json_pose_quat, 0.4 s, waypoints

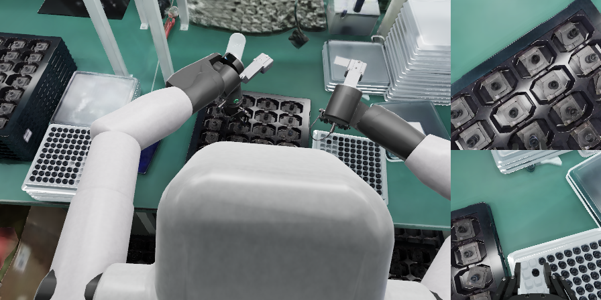R 551 -236 106, 43 -19 -88, -41 -91 0, 31. L 583 42 52, 19 -12 -98, -63 -78 -3, 31. Camera -43 39 903, 52 3 -85, 6 -100 0
{"right": {"position": [0.551, -0.236, 0.106], "rotation": [0.051, 0.948, -0.203, 0.239], "gripper": 0.031}, "left": {"position": [0.583, 0.042, 0.052], "rotation": [0.023, 0.936, -0.334, 0.108], "gripper": 0.031}}

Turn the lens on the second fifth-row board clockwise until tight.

{"right": {"rotation": [0.050, 0.948, -0.203, 0.239]}, "left": {"position": [0.576, 0.036, 0.051], "rotation": [0.001, 0.993, -0.001, 0.117], "gripper": 0.032}}
